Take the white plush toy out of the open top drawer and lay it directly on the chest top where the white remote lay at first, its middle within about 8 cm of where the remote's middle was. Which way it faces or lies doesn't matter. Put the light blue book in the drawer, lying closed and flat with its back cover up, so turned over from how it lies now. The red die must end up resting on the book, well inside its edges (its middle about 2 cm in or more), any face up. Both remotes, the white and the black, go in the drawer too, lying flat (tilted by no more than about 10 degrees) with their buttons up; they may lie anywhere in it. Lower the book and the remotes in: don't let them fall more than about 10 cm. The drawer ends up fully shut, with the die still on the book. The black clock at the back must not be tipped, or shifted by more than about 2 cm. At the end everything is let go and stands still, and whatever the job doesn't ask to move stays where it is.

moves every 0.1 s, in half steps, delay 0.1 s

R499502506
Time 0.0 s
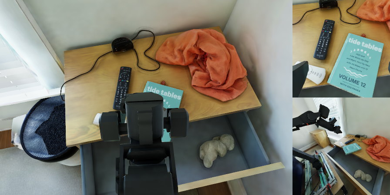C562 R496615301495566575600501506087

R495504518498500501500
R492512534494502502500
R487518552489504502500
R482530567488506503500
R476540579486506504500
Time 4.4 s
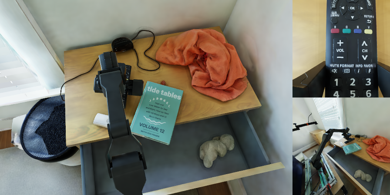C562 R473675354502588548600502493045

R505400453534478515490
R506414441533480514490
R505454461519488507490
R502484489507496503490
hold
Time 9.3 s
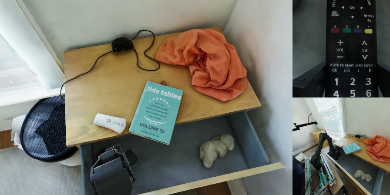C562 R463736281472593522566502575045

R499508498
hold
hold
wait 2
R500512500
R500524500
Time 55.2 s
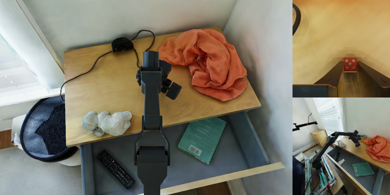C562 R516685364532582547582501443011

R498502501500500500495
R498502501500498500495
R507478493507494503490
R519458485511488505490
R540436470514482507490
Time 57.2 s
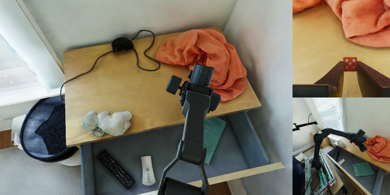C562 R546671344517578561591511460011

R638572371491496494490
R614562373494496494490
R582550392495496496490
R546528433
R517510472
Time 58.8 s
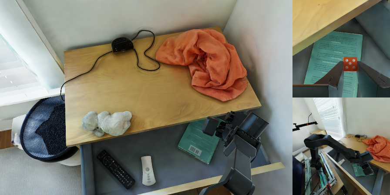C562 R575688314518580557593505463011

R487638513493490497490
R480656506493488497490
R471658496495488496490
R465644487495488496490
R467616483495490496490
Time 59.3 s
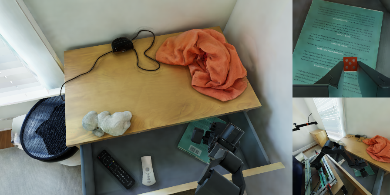C562 R569725314515582555596501472011

R478570488498494497490
R488530493
R496506498
R499502498
hold
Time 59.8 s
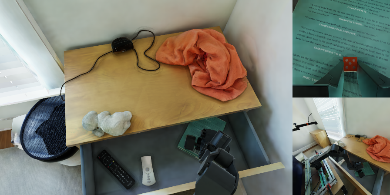C562 R566734313515583554597499474011

hold
R500512500
R500524500
R500520500
R500506500
hold
R498504497498500501522
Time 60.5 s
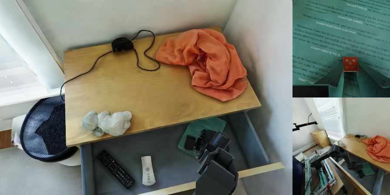C562 R567737313515582555597499474011

R498504497498500501522
R499504498498500501519
hold
hold
hold
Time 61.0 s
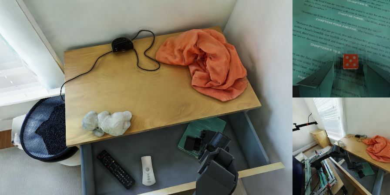C562 R567737313515583554597500474032

R502488492494496499500
R502478482489492498500
R505462468481486496500
R510452457475482495500
R516438446471480496468
R519428439471480496468
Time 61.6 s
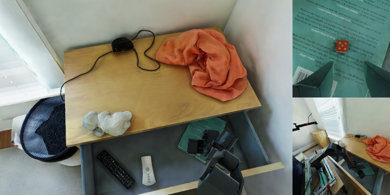C562 R568729306512590543599494485024

R520422433472482495484
R522420432477482494500
R524422431478484496500
R524422431479486497500
R524420431481488496500
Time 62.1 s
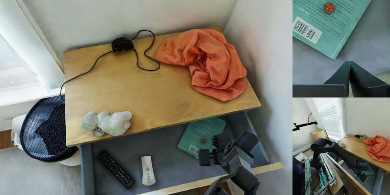C562 R574710290510597524599489503000

R522420432483488497500
R525422433483488497500
R526420434485488496500
R525420433485490496500
R524420431486490497500
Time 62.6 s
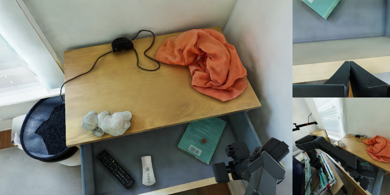C562 R581688271511599510598488516000

R515452458492494498500
R506484487
hold
hold
hold
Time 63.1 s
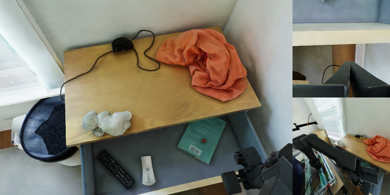C562 R583681266512599507597487520000

hold
R496546491494500506500
R483630468488498518500
R472654458486498522500
R481588472491498511500
R497518495
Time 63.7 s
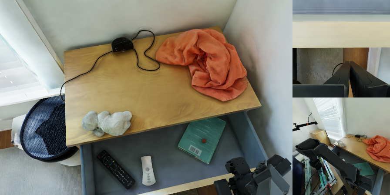C562 R579702261502600500598498520000

hold
hold
hold
R498500511504500499500
R496500527509498499500
R493500533509498499500
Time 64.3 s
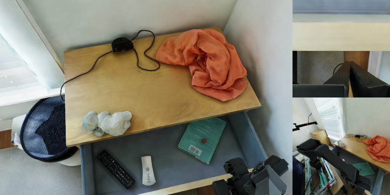C562 R579703262502600501598498521000

R492500532509498499500
R494500531509500499500
R491500530509498499500
R492500534511498498500
R493500526509498499500
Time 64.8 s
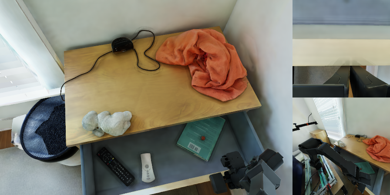C562 R577703268503600508598495522000

R494500523507500500500
R493498529509498499500
R492498532509498499500
R492500534512498499500
R490500536512498499500
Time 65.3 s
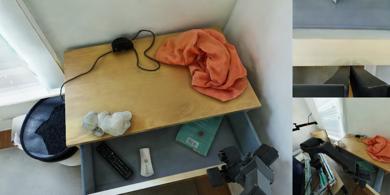C562 R576703275504599514597492522000

R492498534511498498500
R492498532509498499500
R493498526507498500500
R493500526507498500500
R494500531509498499500
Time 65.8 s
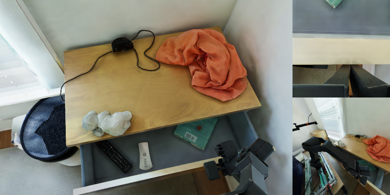C562 R574703282505598521597490522000

R492498534512498499500
R492498534512498499500
R492500532511498498500
R491498533511498498500
R492498534512498499500
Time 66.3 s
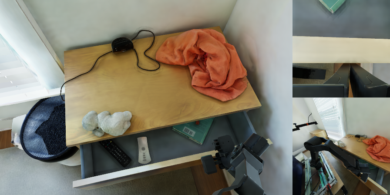C562 R573703289506595529597487522000

R492498527507498500500
R493498526507498500500
R493498529509498499500
R492498532512498499500
R492498534512498499500
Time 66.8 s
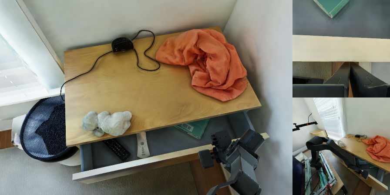C562 R571703295507593536596485522000

R492498534511498498500
R493498533511498498500
R492498534509498499500
R493498526507498500500
R493498526509498499500
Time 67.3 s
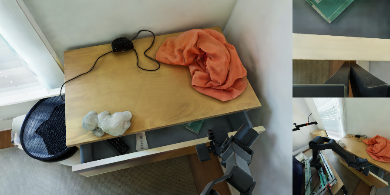C562 R570704303507590543596481522000

R493496529509498499500
R492498532509498499500
R492498534511498498500
R492498534512498499500
R491498533512498499500
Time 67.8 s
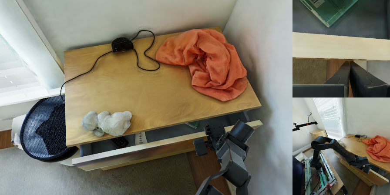C562 R568704309508587549595479521000

R492496532509498499500
R493496526506498498500
R495496525507498500500
R492498524509498499500
R494498523509498499500
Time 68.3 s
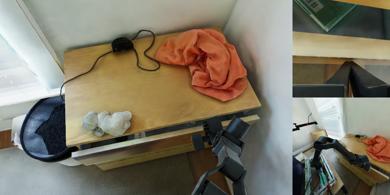C562 R567704316508583555595477521000

R495496521506500498500
R495496521504500499500
R495498518504498499500
R497496517506498498500
R496496515506498498500
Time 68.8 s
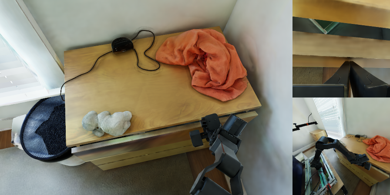C562 R566704319509581558595475520000

R496496515
R496496515504498499500
R496496515
R496496512504498499500
R496496512
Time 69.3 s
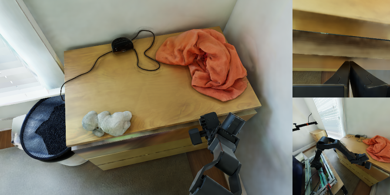C562 R565704322509579561594474520000

R497496514504500499500
R496496515
R494498513506498501500
R496496512
R498498511
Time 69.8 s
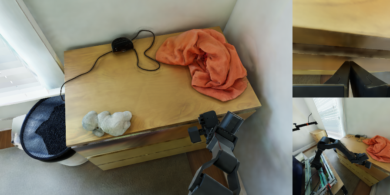C562 R565704324509577563594473519000

R496496512504498499500
R497496509
R497496509
R496498508
R497496509
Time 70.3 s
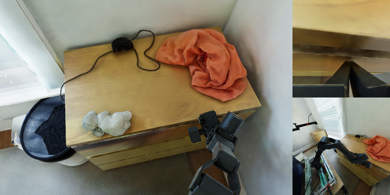C562 R565704324509577563594473519000

R497498509
R497496509
R496496508
R497496509
R497498509
R497496509
R500480493
R505466475
R510444454502500499540
R514436438499502498540
R512426439497500499540
R510422443500498500540
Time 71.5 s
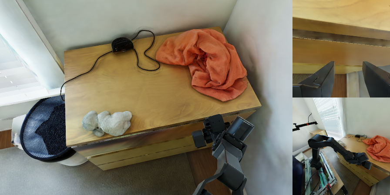C562 R567690314509576564594472519048

R509420446500500500538
R509420448500500500526
R506452469500500500505
R501486490
hold
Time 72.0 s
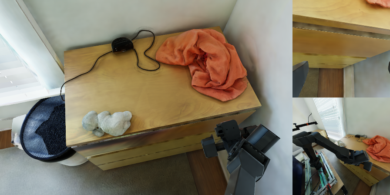C562 R569675305509576565594472519086

hold
hold
hold
hold
hold
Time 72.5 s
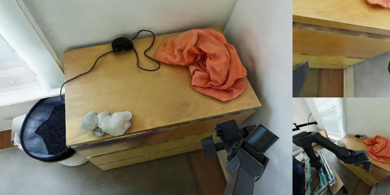C562 R569675305509576565594472519086

hold
hold
hold
hold
hold
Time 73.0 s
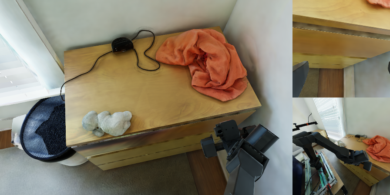C562 R569676305509576565594472520086

hold
hold
hold
hold
hold
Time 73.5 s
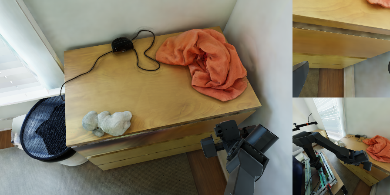C562 R569676305509576565594472519086

done
